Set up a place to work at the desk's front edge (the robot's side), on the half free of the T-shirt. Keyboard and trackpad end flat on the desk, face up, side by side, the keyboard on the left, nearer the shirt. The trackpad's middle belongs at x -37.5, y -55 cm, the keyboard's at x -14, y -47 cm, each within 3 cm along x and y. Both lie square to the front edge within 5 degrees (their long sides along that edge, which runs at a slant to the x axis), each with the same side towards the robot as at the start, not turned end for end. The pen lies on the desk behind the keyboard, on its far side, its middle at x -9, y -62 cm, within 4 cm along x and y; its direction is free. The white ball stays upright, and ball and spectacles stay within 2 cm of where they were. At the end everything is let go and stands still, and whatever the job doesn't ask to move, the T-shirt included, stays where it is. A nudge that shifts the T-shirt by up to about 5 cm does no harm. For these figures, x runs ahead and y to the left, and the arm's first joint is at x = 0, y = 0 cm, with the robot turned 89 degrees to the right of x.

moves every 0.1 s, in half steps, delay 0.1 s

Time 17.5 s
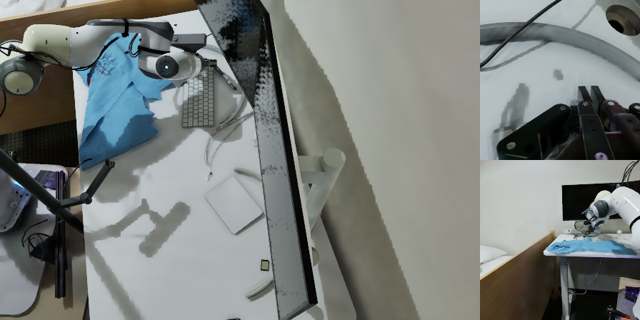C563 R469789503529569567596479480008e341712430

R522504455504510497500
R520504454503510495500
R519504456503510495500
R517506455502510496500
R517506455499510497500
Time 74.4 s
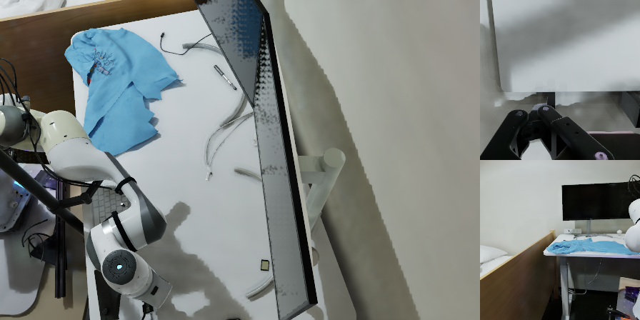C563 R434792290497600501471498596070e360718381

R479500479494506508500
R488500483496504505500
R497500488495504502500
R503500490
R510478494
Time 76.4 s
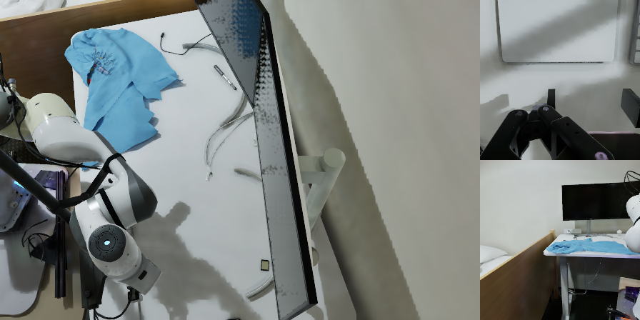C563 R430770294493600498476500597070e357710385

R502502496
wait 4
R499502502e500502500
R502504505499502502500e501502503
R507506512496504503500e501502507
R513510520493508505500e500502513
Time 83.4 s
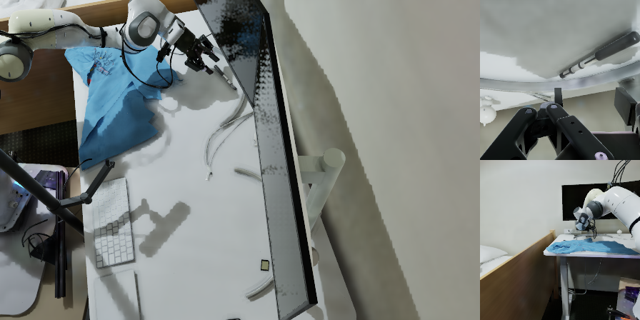C563 R477776484570567474534501594057e333712439

R559578506503510499489
R546572511503506499500
R529556514
R515540514
R506524514504504500500
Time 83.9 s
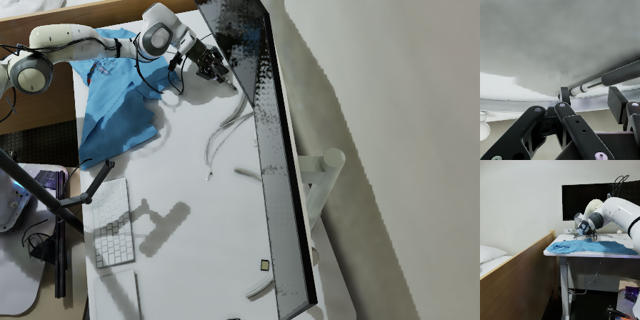C563 R485788483569566471536502593045e341726438

R503514512506506501500
R494510504506506501500
R487508494506506501500
R481510489505506503500
R475508483505506503500
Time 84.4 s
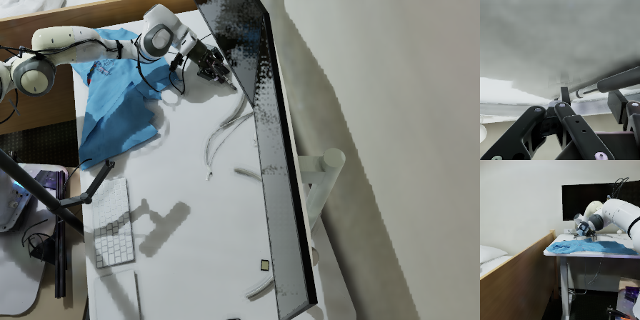C563 R485789484570566472536502593045e341727438

R468504478505506503494
R465500476504506500494
R468500478504506500490
R473500482502506501495
R480500486502504501462
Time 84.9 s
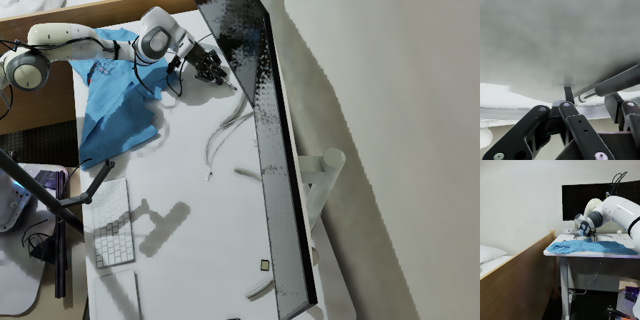C563 R483790482569567472536501593036e339723439

R486500489502504501466
R489500490503504499469
R491500491503504499479
R492502494503504499487
R493500497500502500487
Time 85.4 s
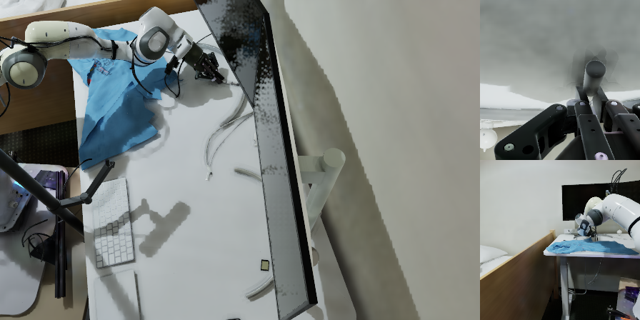C563 R481790481569567472537501593013e337720439

R496500498500502500487
hold
hold
hold
hold
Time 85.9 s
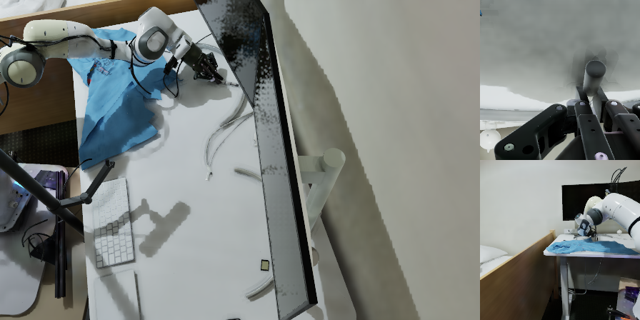C563 R480790480568567472538500592013e337719439

R499486502
R495472502
R487456496
R477442489
R468436478
R462436473
R468454478
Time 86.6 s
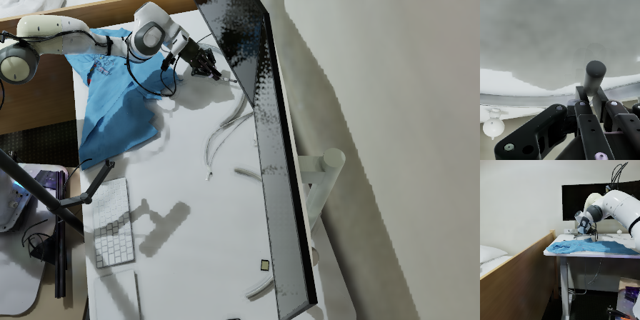C563 R478783479569566471538500592013e334714439

R477474487
R487490494
R495496497
hold
R502494501
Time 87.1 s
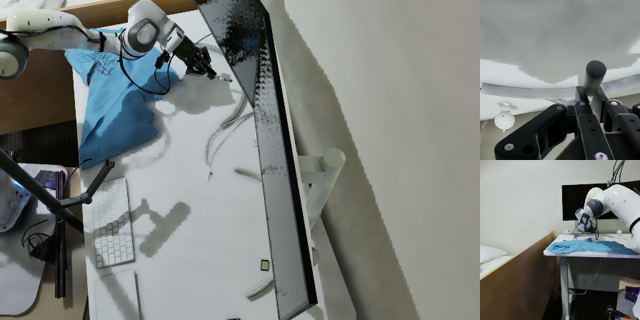C563 R475779477568567471539501592013e331708438

R503492504
R504492502
R502494501
hold
hold
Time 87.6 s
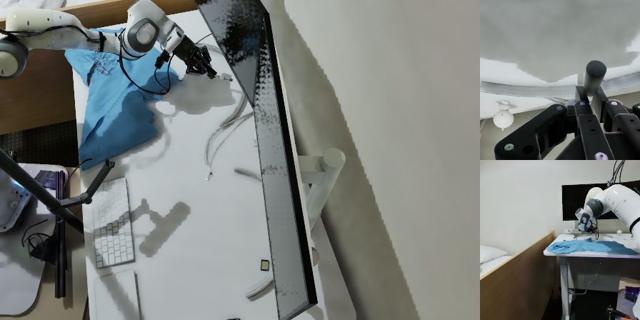C563 R475778477568567471539500592013e331708438

hold
hold
R494502484500506500490
R492502467500512500490
R482500440500522500490
R472500420502532501490
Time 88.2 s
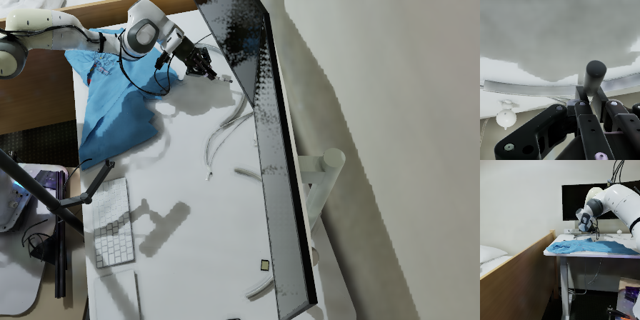C563 R475778475568567470540501592013e330707438

R467498417502534501490
R462498413502536501490
R460498412503538499490
R460498412503540499490
R459498409503540499490
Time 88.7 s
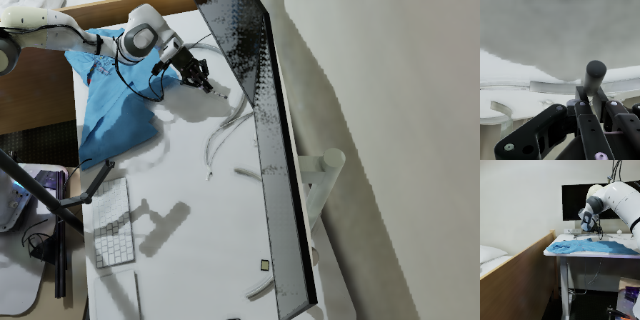C563 R471778459561567457556501583013e328703438

R459498409503540499490
R460496412503540499490
R460496412503540499490
R460496412503540499490
R462498417505540498490
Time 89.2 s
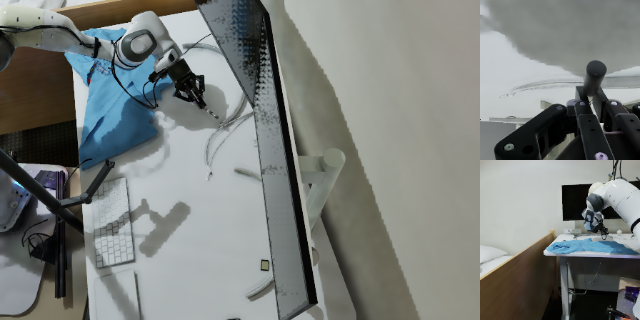C563 R466778440550566444573502568013e326700437

R461498419505540498490
R461498419507542499490
R461498424507540499490
R461498424507540499490
R462500422507540499490
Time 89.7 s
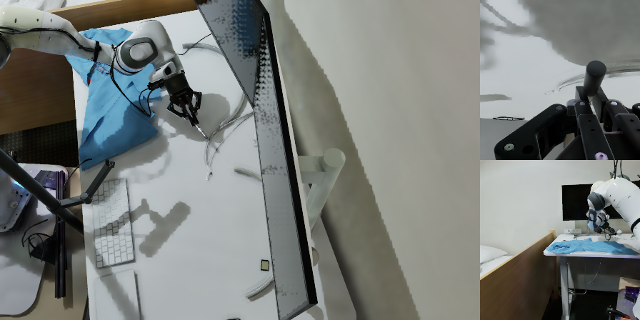C563 R460778423537565434586502550013e326699435

R466500424507540499490
R469500423508542497490
R469500421508542497490
R470500425506540496490
R470500425506540496490
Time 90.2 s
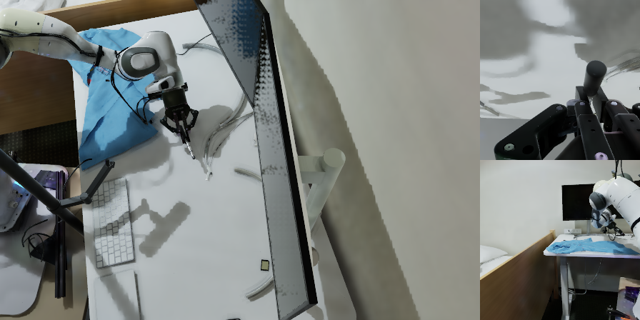C563 R454778405521565427595502530013e327698433

R470500425506542496490
R472500429506540496490
R473500427506540496490
R476500426504540495490
R477502429504540495490
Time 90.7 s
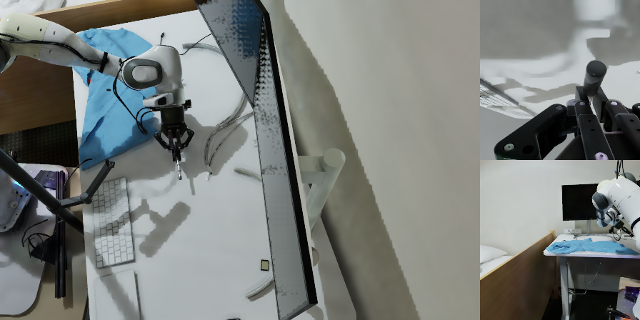C563 R448778388504565424600503508013e330697430

R478502427504542495490
R479504428503542495490
R484504432503540495490
R488510434501536494490
R490516433501534494490
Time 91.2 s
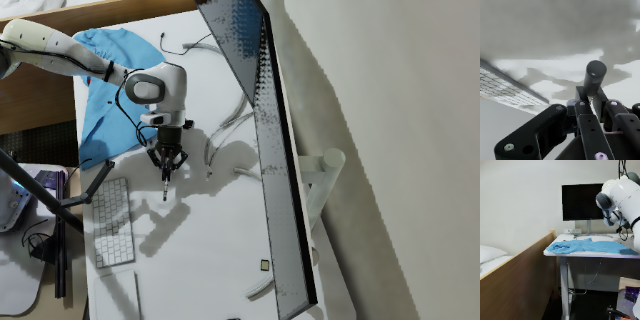C563 R441778371488566426599503486013e334697425

R499514457500526496490
R499526457500518496490
R499536455498512495490
R499546457498508495490
R501550461501506494490
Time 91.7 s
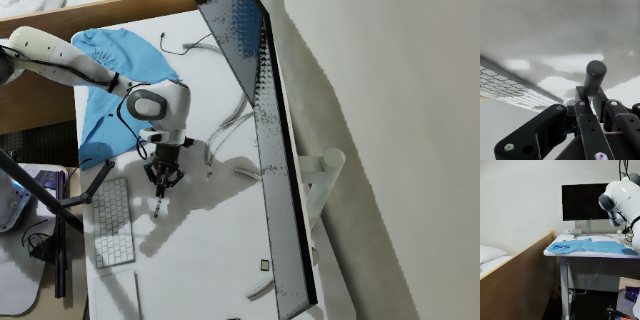C563 R437781358479566428597503475013e337698422

R507548477501506494490
R513542491502506492490
R518530504502504492490
R520520510502504492490
R521514512502504492529
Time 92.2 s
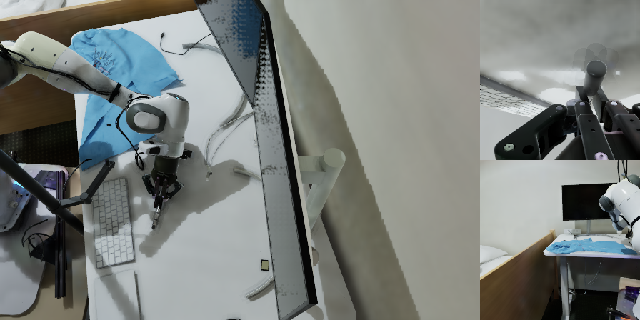C563 R435788353479565427597503474013e339700422

R520510514502504492529
R520510514502504492529
R520510514502504492519
R517508511501504494510
R516506508
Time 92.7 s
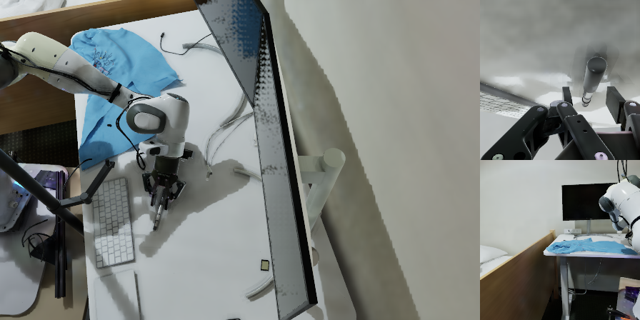C563 R435789354479566428596501473042e339700422

R513502504
R509500500
R504500497
hold
R496498498
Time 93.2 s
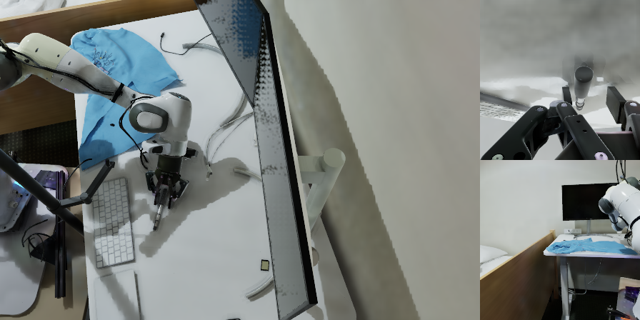C563 R438789354480566428596499473042e340702423

R496498500
R495478506
R497460512
R502440523502500501512
R504424533502498501512
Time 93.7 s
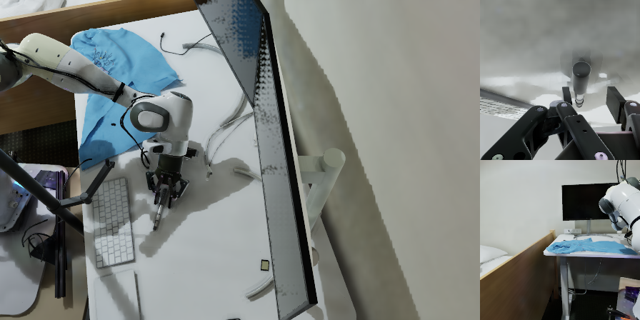C563 R438788355479566428596499472043e340702423

R507404550502498501531
R508390562501496503522
R508398562501496503533
R507410554501496503524
R500440531500496504514
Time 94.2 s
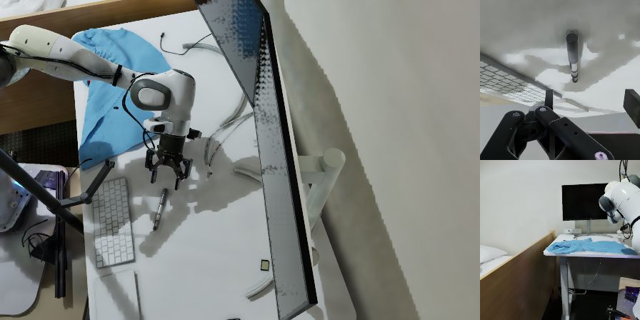C563 R441773365479567429596499471079e339700422

R497464512500496504500
R494482499498496504500
R494490495498496504500
R494490495498496504500
R494490495498496504500
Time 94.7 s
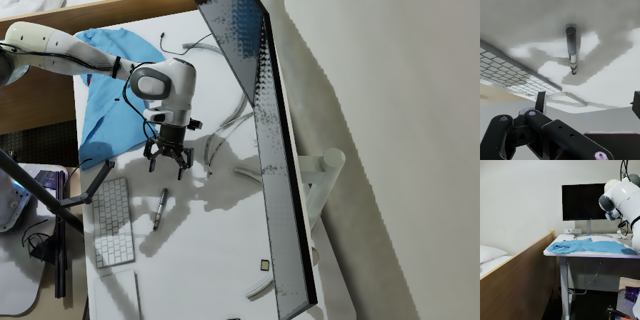C563 R442768368479568429596499471089e338699422

R494490495
R493492497
R494496499
R494498499
R494500499
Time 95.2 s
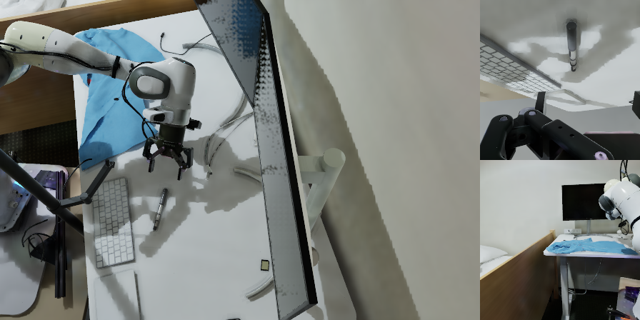C563 R442767368479567429596500472089e338699422

R496500498
hold
hold
hold
hold
hold
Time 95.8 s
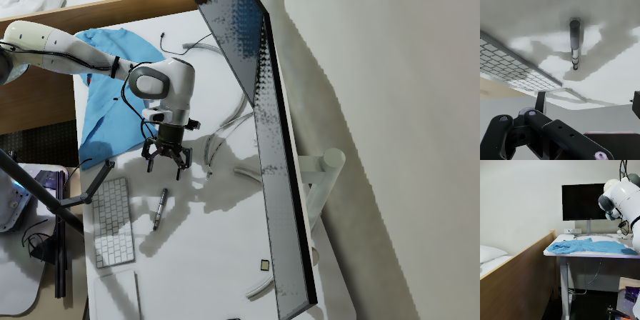C563 R441767368479566428596500472089e337699423

hold
hold
R502504501
R502504501
R502504501
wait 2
